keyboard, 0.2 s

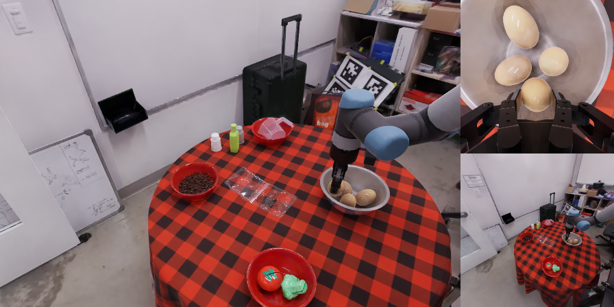R 295 637 648, 0 100 1, -40 1 -92, 40. Camera 712, -3 62 79, 100 4 0

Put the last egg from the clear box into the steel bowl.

> z18
